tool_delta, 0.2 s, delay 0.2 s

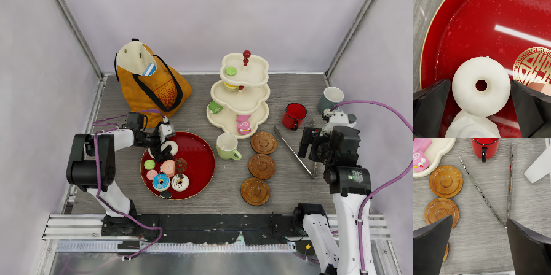R 335 727 387, 8 57 82, 100 0 -9, 71. L -172 934 490, 75 62 22, 30 -2 -95, 81. Camera 961, -2 87 50, 100 2 0

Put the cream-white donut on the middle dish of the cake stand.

R500500500500500500501 L502500501500500501501
